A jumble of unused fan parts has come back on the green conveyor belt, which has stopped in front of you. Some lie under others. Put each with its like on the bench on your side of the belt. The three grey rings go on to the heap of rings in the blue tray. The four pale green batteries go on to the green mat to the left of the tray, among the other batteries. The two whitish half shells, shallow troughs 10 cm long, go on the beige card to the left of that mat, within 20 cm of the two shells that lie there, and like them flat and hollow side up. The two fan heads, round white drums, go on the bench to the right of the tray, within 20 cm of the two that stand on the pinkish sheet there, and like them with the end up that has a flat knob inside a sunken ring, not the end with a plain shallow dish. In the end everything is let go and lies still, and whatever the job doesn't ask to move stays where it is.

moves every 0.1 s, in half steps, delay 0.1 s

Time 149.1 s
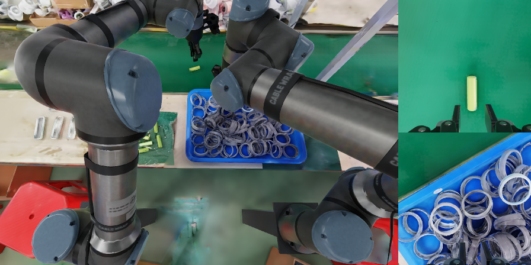C569 R526645345500600500586500449019 L494669407501600500532500405029

hold
hold
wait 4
L498496501
L498496501
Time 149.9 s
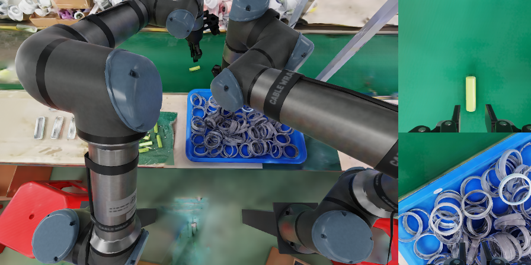C569 R526645345500600500586500449019 L495670407500600500533500405029

L498496501
hold
hold
hold
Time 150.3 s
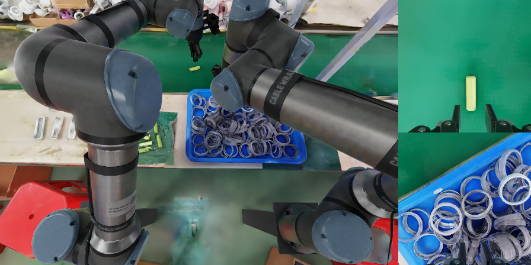C569 R526645345500600500586500449019 L494669407501600500533500405029

hold
L500526500
L500552497
L500574497
L500594497
L500590497
L500582497
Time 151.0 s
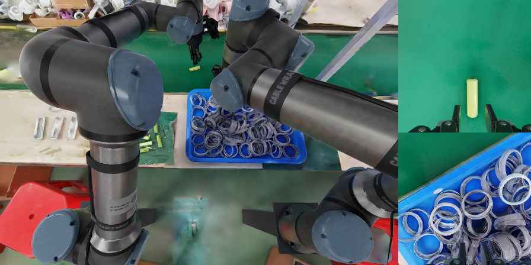C569 R526645345500600500586500449019 L494676407501600501533500405029

L500568497
L500558497
L500542497
L500530497
